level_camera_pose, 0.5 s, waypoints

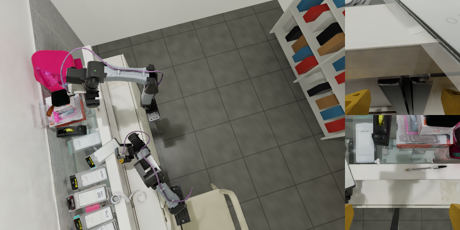R -415 916 330, -45 89 -12, -29 -1 96, 93. L -338 1259 53, -88 41 -25, -25 5 97, 65. Camera 1418, 0 97 24, 100 0 0
R396729332455589488471499596093 L416815263412541475475505597065

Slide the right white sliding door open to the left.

L414815263412542476475503597055
